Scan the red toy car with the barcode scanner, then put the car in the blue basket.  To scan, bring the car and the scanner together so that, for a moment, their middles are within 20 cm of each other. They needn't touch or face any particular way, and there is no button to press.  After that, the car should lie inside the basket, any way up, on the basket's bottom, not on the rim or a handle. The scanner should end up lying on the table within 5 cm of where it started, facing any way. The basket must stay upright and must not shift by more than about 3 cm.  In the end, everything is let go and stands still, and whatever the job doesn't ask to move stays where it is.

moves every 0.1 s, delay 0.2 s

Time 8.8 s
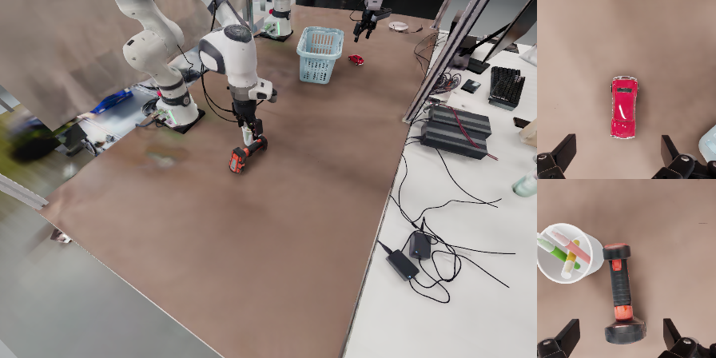C556 R479654405499600501565502424087e401521464 L637664608498600499415498447088e560535673

R497510498498493500500 L504507496500504498500
R497510498498493499500 L504508496500504498500
R497509497498494499500 L504507496501503499500
R498506497499496500500 L504504497501503499500
R498503498 L504502497501503498500
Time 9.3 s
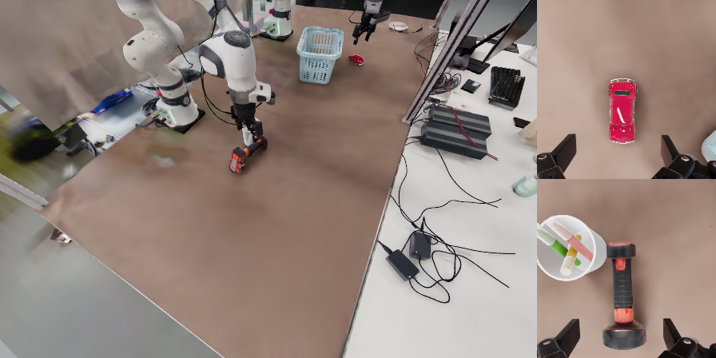C556 R478657406499600501570501429087e402521463 L637667607499600499414498449088e561536672

R500501498 L505500497500503498500
R500500498 L505499497
R500500498 L504499497
R500500497 L503499498
R500500497 L502500498
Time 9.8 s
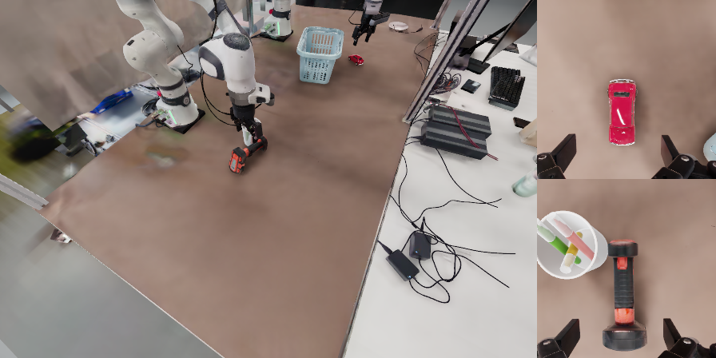C556 R478658406499600501571501430087e402521463 L637668607499600499413499450088e561537672

hold
hold
hold
hold
hold
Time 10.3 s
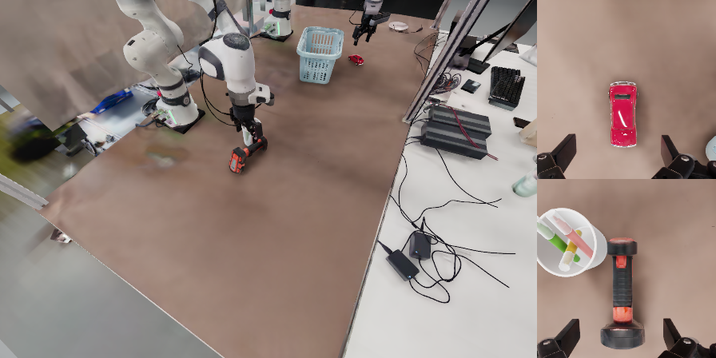C556 R478658405499600500572501431087e403521462 L638668606500600500412500452088e561537672

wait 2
R501512503500501500488 L500511501500500500489
R502523505500501500488 L499522502500500500489
R502535507500502500489 L498535502500500500489
R502541508 L498541503
R502540508 L497541504
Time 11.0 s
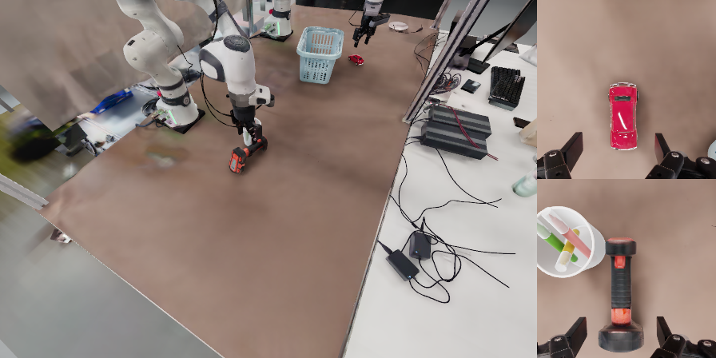C556 R478661405499600499573500431075e405522461 L638670606500600499412500452077e563538671

R503535507501503499500 L497534505
R504522507502504499500 L499521505
R504517507502504499500 L500514505
R504512507502503498500 L501510505
R505511506502503498500 L501509505
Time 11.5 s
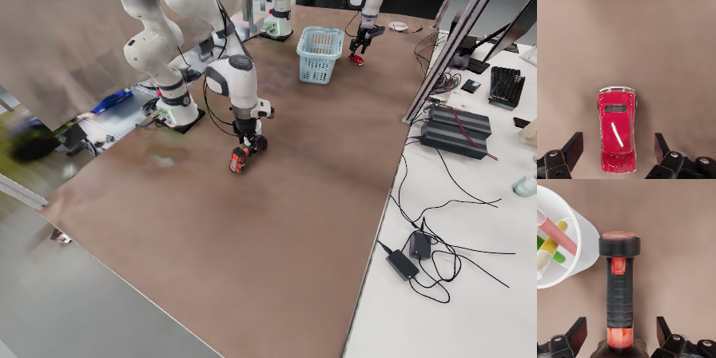C556 R477674405498600498573500432075e414524457 L637684606500600499412499453076e568544667

R505511507502503498500 L501510505
R504511507503503498500 L501510504
R504511507503502498500 L501511504
R504511506503502498500 L502510504
R504510505502502499500 L502509504
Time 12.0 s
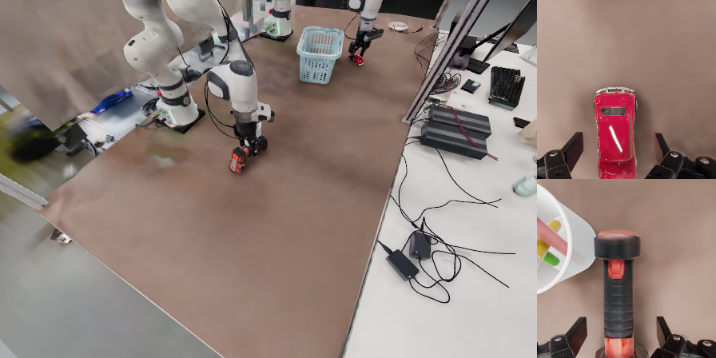C556 R478678406498600498572500431075e418526456 L637688606500600499412499453076e569545666

R504507505502502499500 L503506504
R504504505502502499500 L503503504
R505501505502502498500 L503501503
R505500504502502498500 L503500503
R505499504502503498500 L502500503
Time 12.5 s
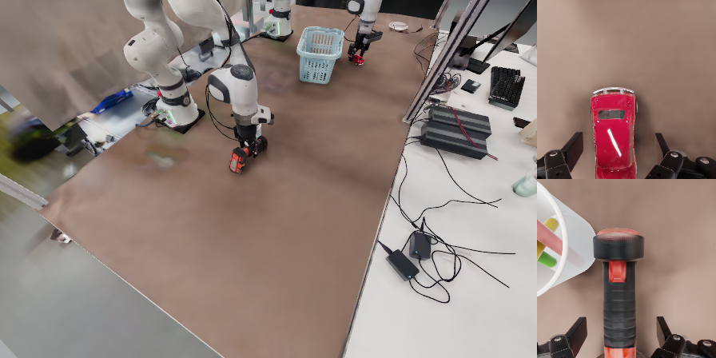C556 R477681406498600498572500431075e420527455 L636690606499600499412499453076e570547666

R504500504502503498500 L502500504
R504500503502502499500 L502500503
R502500502 L501500502
hold
hold
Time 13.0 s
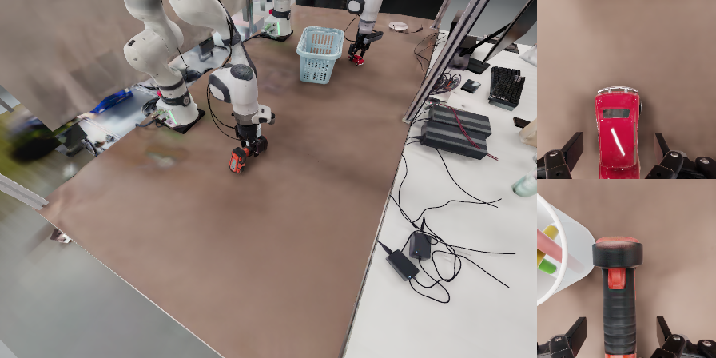C556 R479681407499600499571500430075e420527455 L637690607500600499412499452076e570547666

hold
hold
hold
hold
hold
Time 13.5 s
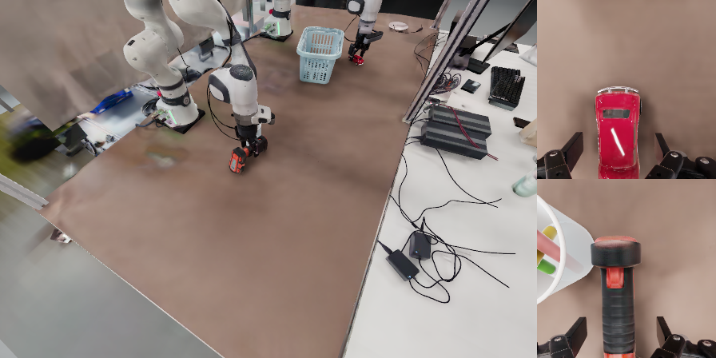C556 R479681407499600499571500429075e420527455 L637690607500600499412500452076e570547665

hold
hold
hold
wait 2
R500499500500500500460 L499500500500500500460
R500499500500500500460 L499500500500500500460
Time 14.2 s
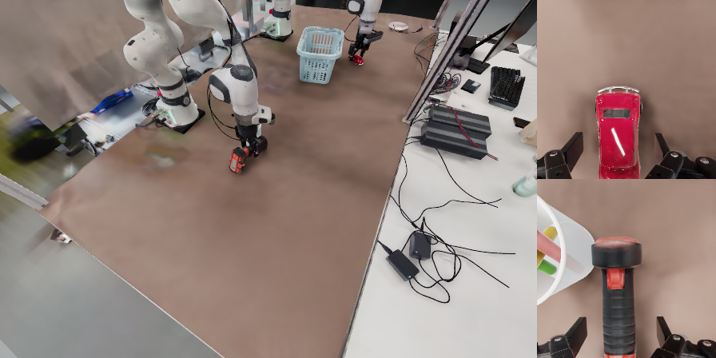C556 R479681407499600500571501429075e420527455 L637691607500600500412500452076e570547665

R500499500500500500460 L499500500500500500460
R500500500500500500460 L499500500500500500460
R500500500500500500460 L499500500500500500460
R500500500500500499467 L499500501500500501462
R500500500500500499468 L499500501500500500462
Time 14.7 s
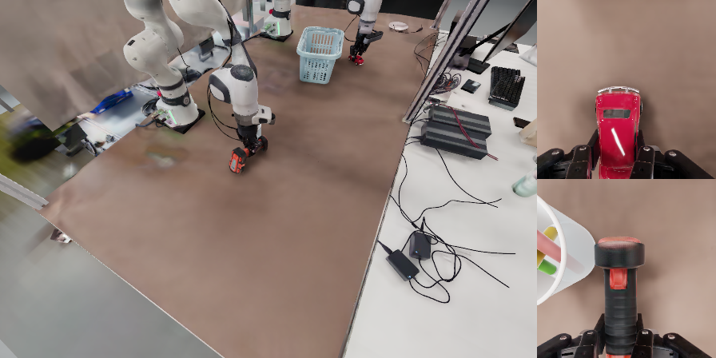C556 R478681407499600500571501429032e420527455 L637690607500600500412500452038e570547665

R500500500500500499468 L499500501500500500462
hold
hold
hold
hold
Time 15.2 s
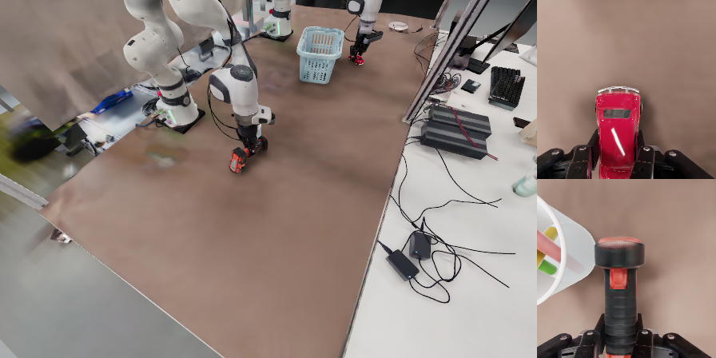C556 R479681407499600500571501429032e420527455 L637691607500600500412500452038e570547665

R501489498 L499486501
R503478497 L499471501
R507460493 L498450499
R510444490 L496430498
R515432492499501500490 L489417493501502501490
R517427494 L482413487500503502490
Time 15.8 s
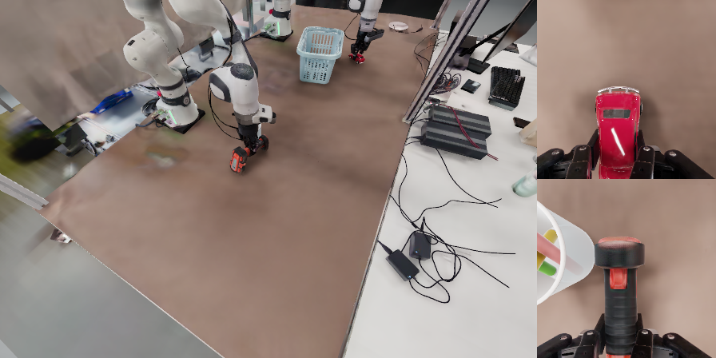C556 R480678407500600501571501429032e419526456 L638686606501600499412501452038e568545667

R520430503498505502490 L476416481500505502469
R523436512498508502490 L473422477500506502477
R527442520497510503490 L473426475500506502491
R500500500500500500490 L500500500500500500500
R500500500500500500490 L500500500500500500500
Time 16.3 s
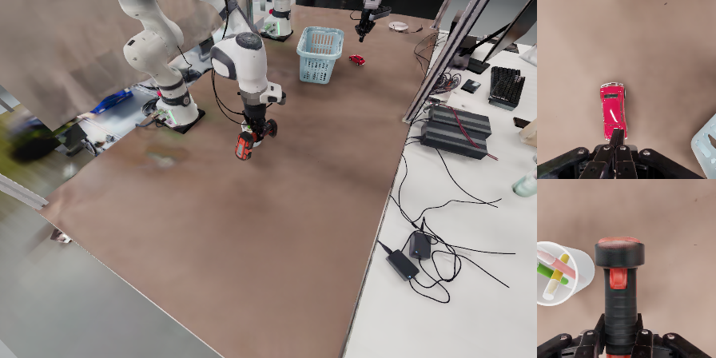C556 R489656408502600503568501427032e408522461 L634657601502600500410502456001e557534673

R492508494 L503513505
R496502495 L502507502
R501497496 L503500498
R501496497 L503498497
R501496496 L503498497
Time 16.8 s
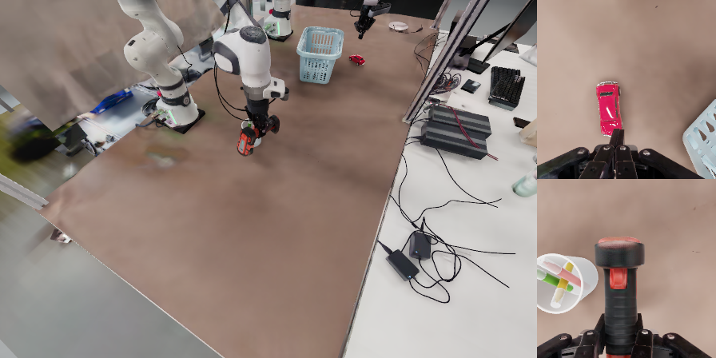C556 R490655409501600504568502427032e408522462 L632655601502600501410502456001e555532674

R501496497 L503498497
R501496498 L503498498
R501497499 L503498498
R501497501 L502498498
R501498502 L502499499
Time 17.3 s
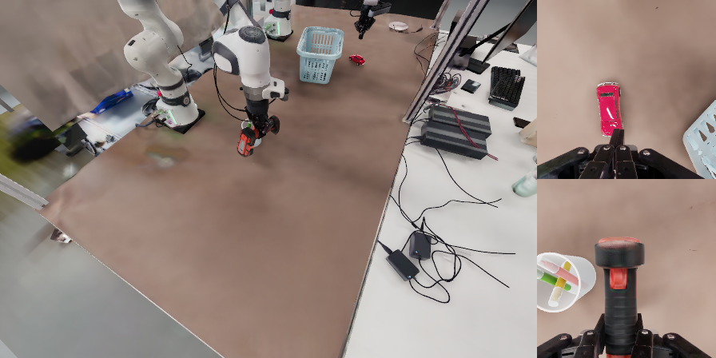C556 R490655408502600503567501426032e407522462 L632655600502600501410502456001e555532674

R500498502
R499498501
R499499500
R498499500
hold
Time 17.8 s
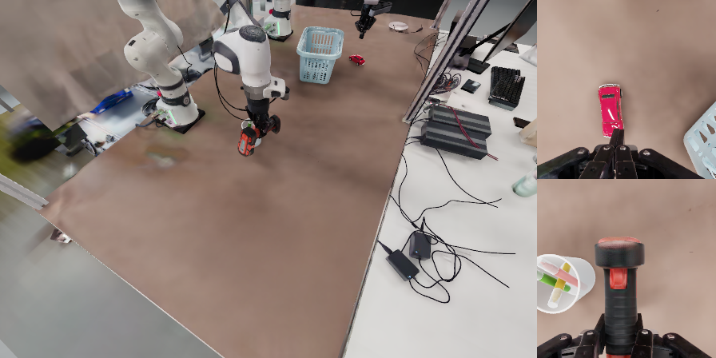C556 R491654409502600503568501426032e407522462 L633655600503600500410502457001e555532674

hold
R498500501
R498500501
R498500501
R498500501
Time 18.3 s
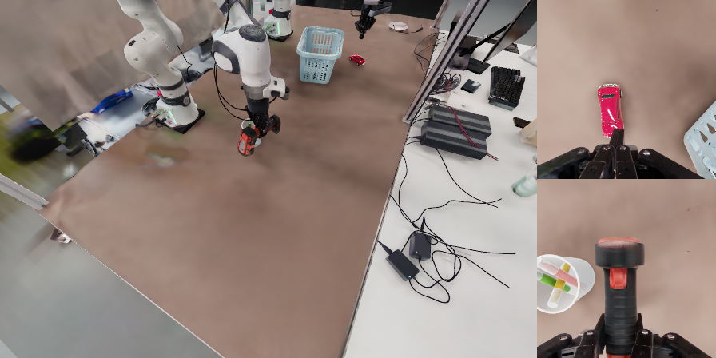C556 R491654408502600503567501426032e407522462 L633655600502600500410502457001e555533674

R498500501
R498500501 L501504502500499500540
L503509503500499501540
L506518506500498501540
L509526508499497501540
L513534509499496501540
L516539508498495500539
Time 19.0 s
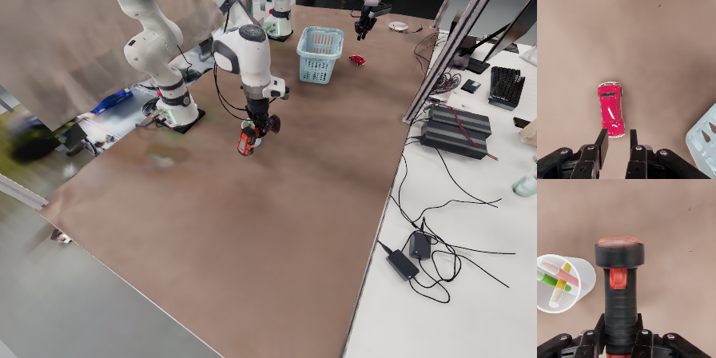C556 R491654409502600503567501426032e407522462 L633657601501600501410502456032e557534673

L516542508498496500527
L516543507498496500515
L512543504498497500500
L509540501
L506530499
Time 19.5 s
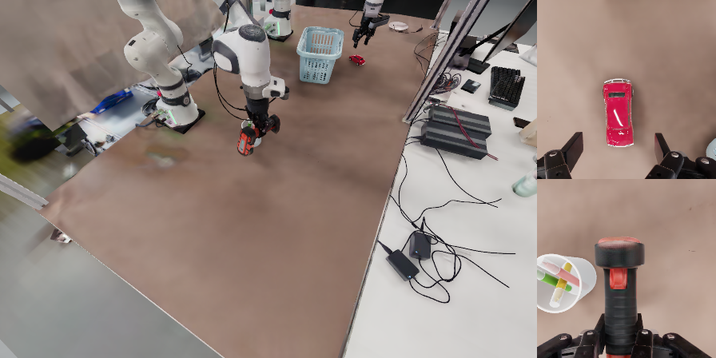C556 R491654409502600503567501426032e407522462 L637672606499600501412500452077e564539671

L505525498
L504520498
L504517498
L504516499
L505512500
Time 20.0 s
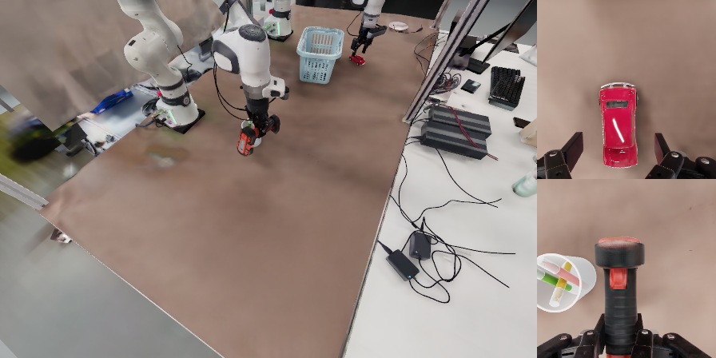C556 R491654409502600503567501426032e407522462 L638683606498600500412498452077e569544668

L505511500
L505510500
L504510500
L504510500
L504510500
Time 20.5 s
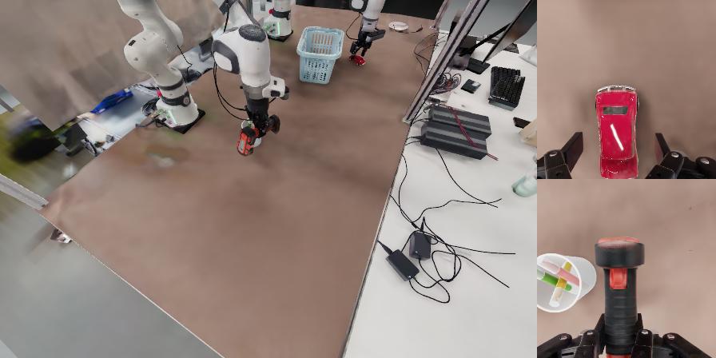C556 R491654409502600503567501426032e407522462 L638687605498600500413498451077e571547666

L504507500
L505504500
L505502501
L505500501
L504500501
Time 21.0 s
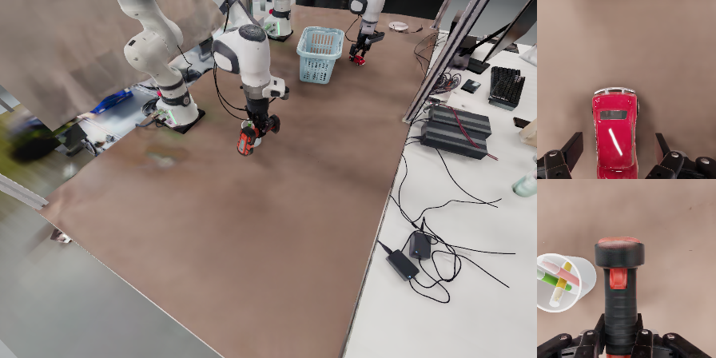C556 R491654409502600503567501426032e407522462 L638690605497600500413498451077e572548666

L504500501
L502501501
hold
L498501500
L497501501
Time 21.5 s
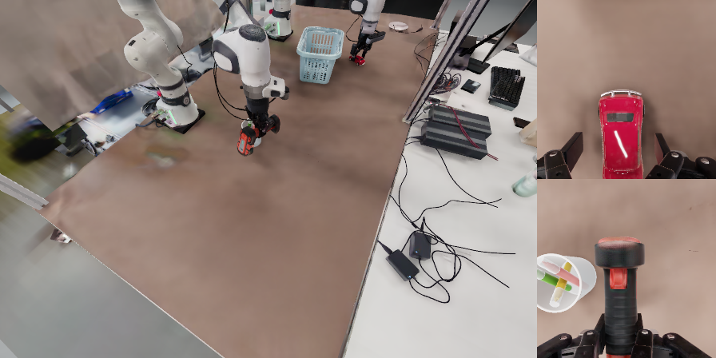C556 R491654409502600503567501426032e407522462 L640690605499600499413499451077e572548665

L497500501
L498500502
L498499502
L499498501
L499498501
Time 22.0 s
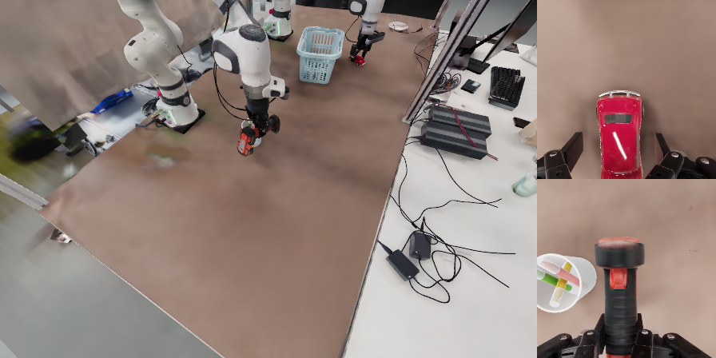C556 R491654409502600503567501426032e407522462 L640691605500600500412500452077e572548665

L499498500
L499498500
L499498500500499500460
L499498500500499500460
L499498500500499500460
L499498500500500500460
L499498500500500500460
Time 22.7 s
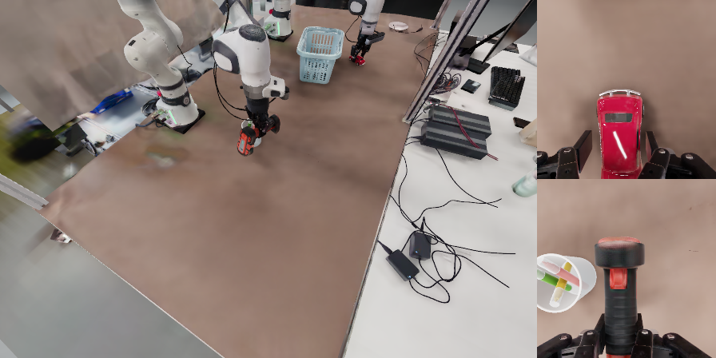C556 R491654409502600503567501426032e407522462 L640691605500600500413500451060e572548665

L499498500500500500462
L499498500500500500462
L499498500500500500462
L499498500
L499498500
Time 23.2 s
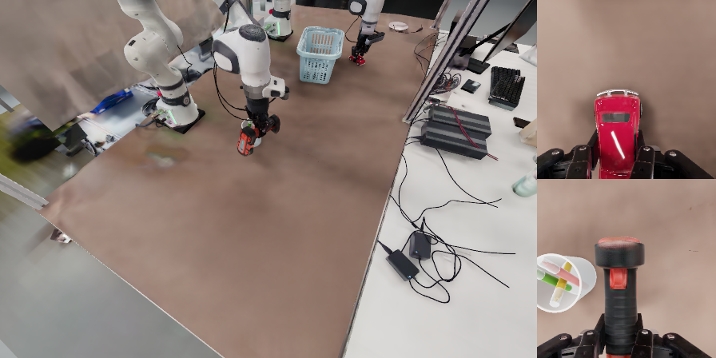C556 R491654409502600503567501426032e407522462 L639691606500600500413500451038e571548665

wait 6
R502498501 L500486501
R504495502500501500490 L499472501
R506491504500502500490 L498458501
R507488505 L495449501
R508486505500502501490 L493446500
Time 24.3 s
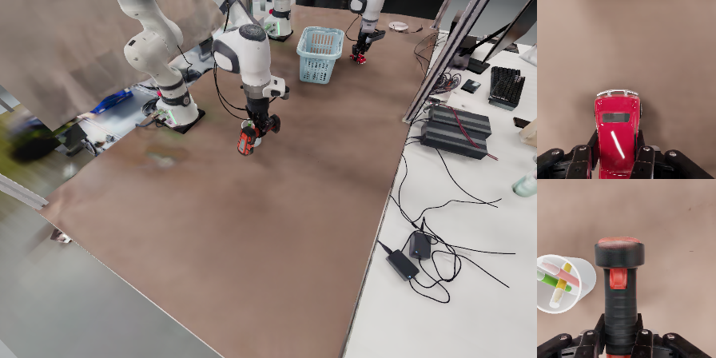C556 R491654409502600503567501426032e407522462 L640687605501600499413500451038e570546666

R509484506500502502490 L489447496500501501490
R510482508500503502490 L486451492500502502490
R511481509500503502490 L484454489500503502490
R512480510500503502490 L482456486500504502490
R512479510500503503490 L483456485500505502490
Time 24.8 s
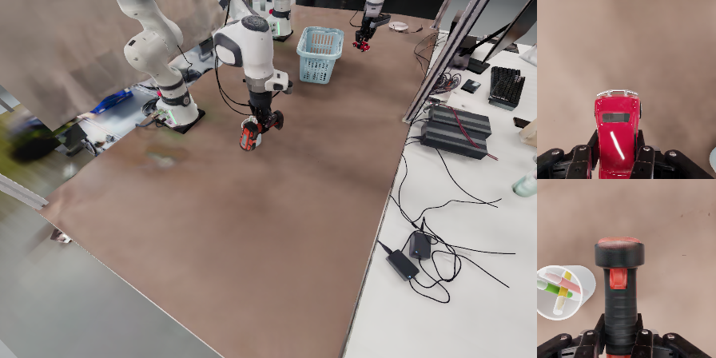C556 R494649411503600501564499423032e405521463 L638668604501600500412501452038e562538671

R512479510501503503490 L484456484500505501490
R512479510501503503490 L485455483500505501490
R512480510501503503490 L487454482499506501490
R512481510500503503490 L488454482499506502490
R511482509500503502490 L489454481499506502490
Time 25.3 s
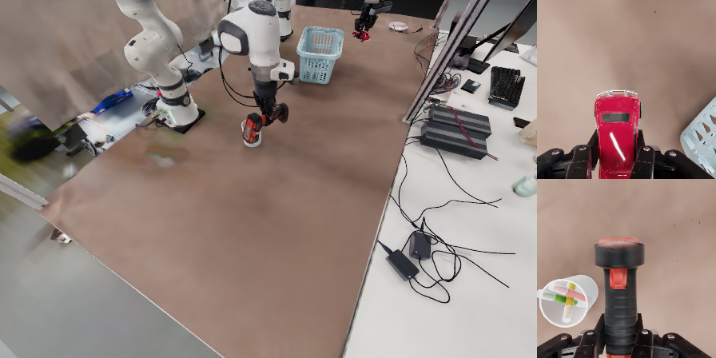C556 R498643414502600500560499420032e404521465 L632652599501600500410501457038e554532674

R510484509500502502490 L490457482500506502490
R508486508 L492462483500506502490
R506488507501501503490 L494468484500505502490
R505491505 L498478488499504502490
R504492504 L499482489499504502490
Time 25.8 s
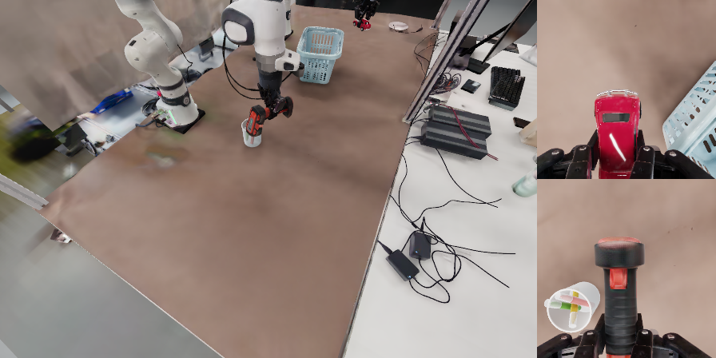C556 R502637416502600499557498418032e403521466 L626636594502600500408501461038e548529677

R504494504 L500485491499504502490
R504494504 L499485491500504502490
R504495504501500502490 L499485491500504502490
R504495504 L499486491499504502490
R504495504 L500486491499503502490
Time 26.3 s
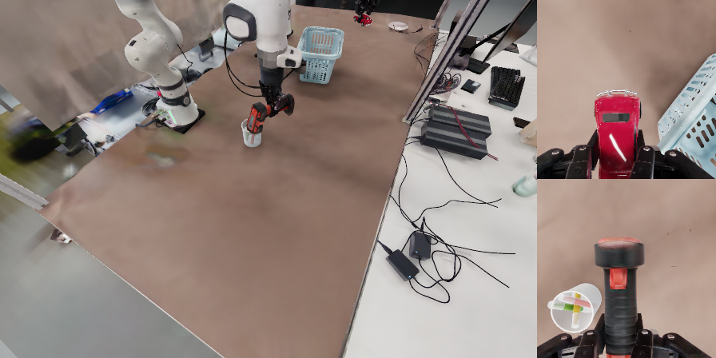C556 R503635417501600499557499418032e403521466 L625630592501600500407501463038e547528677

R503495505 L500487492499503502490
R503495505501500503490 L500487492500503502490
R503495504 L501490492500503502490
R502496504 L501492493499503502490
R502496503 L502494494499503502490
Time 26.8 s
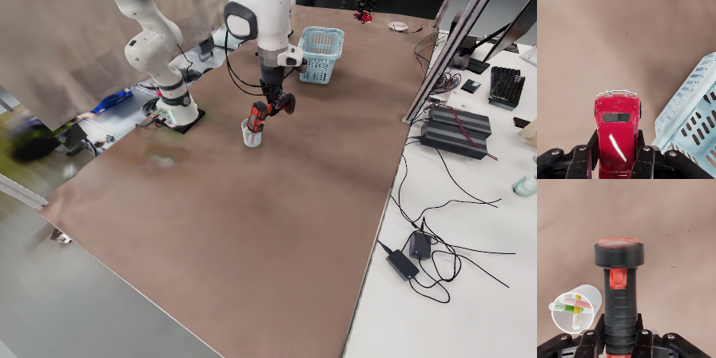C556 R503635418501600499556499417032e403521466 L624627590501600500407501464038e546527678

R502497503 L503496495499503502490
R502498503 L503496495499503502490
R503498502 L503496495
R503500500 L503497496
R502501499 L504499497
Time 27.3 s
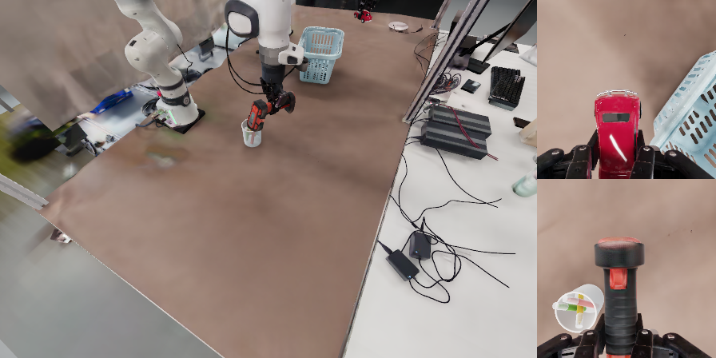C556 R503633418500600500556500417032e403521466 L623626590501600500406501465038e546527677

R501503498 L504501498
R501504497 L504503498
R501504498 L503504498
R501503498 L501504497
R501501499 L500503497
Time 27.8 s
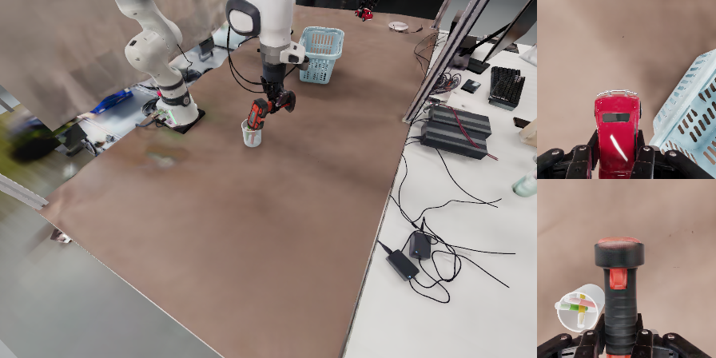C556 R504633419499600500556501417032e403521466 L624624589500600499406500467038e546528677

L500501498
hold
hold
hold
hold
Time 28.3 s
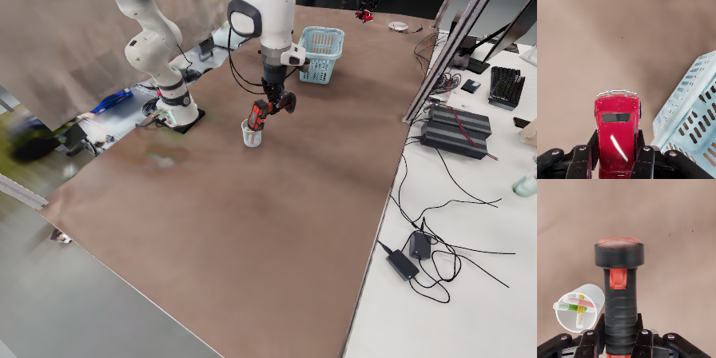C556 R504634418499600500556501417032e404521466 L624625588499600499406499467038e547528677

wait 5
R505498509501503499490 L489500490499502500490
R510497517503505499490 L479500479497505500490
R510497519503506499490 L478500478497506500490
R514496526505508498490 L474501472496508500490
R517496531506509498490 L473502469495509499490
R520495537508511498490 L471503465493510499490
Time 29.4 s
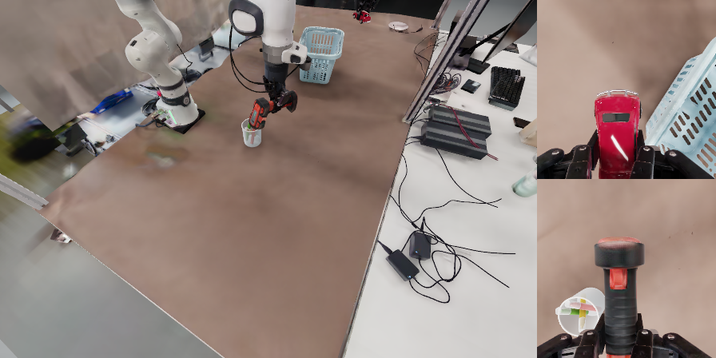C556 R505633420499600500555501416032e404521466 L620625585498600498405498469038e547528676

R517496532507509499490 L477504472494508499490
R517496533508509499490 L476505472495508499490
R518497534509510499490 L475506471495509499490
R520497537510512499490 L471506466494511500490
R518499531508510500490 L477506471494509500490
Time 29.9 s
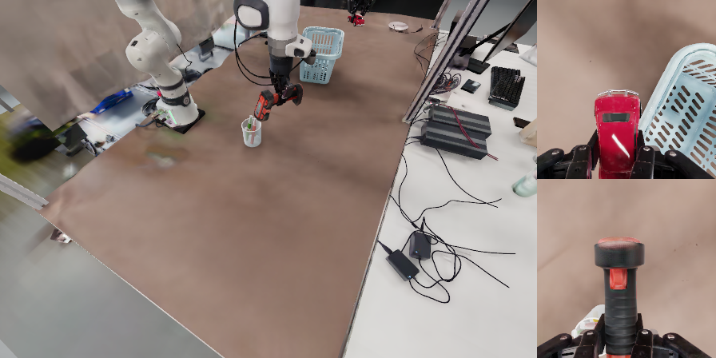C556 R511632430501600504546503411032e405521467 L609624573497600493402496480038e545528674

R519499532508510500490 L476507470494509500490
R520499534509510500490 L476508468494509500490
R523499537510511500490 L473508464493510500490
R519500531509509500490 L478507470495508499490
R520499532509510500490 L477507468494509499490
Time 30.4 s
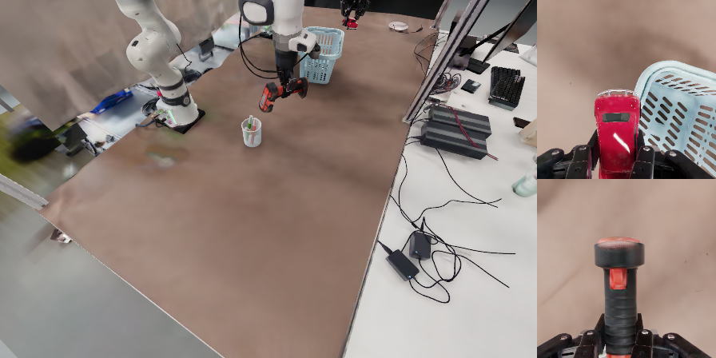C556 R516630439504599509537507407032e406521468 L599625563495599487401494491038e544529673

R520499534509510500490 L476506465494509500490
R523498537510511500490 L473505461493510500490
R519499531508509500490 L479505467495508500490
R520499532508510500490 L478505464494509500490
R521499534509511500490 L477505462494509500490
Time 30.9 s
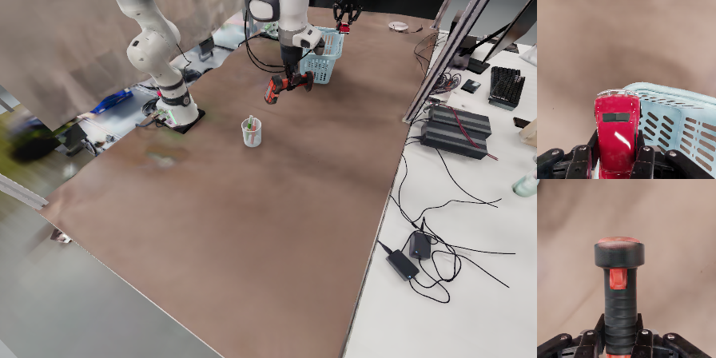C556 R521629449506599515528513405032e408522468 L589625552493598482400494502038e544530670

R524498537510512500490 L473504457493510500490
R521499531509510500490 L478505464494508500490
R523499531509510499490 L477505463494509501490
R524499533509510499490 L476505462494510501490
R526499536509512499490 L473504458493511501490
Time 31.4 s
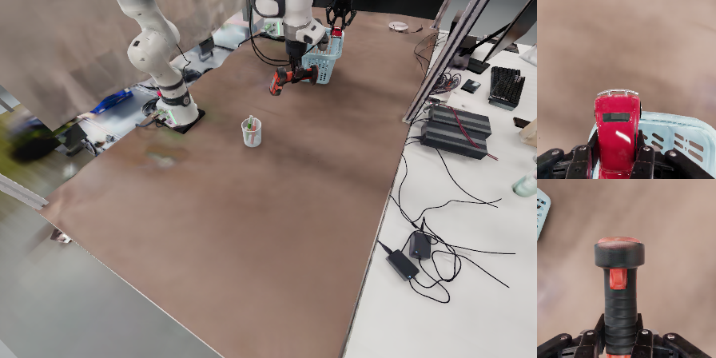C556 R526628459507598520518518403032e410522469 L579626542491597477401493512038e544532666

R523500531508510499490 L478504464494508500490
R523500532508510499490 L476505462494508500490
R524499532509510498490 L476505461494509500490
R524499532509511498490 L476505461493509500490
R523499530508510498490 L478505463494508500490
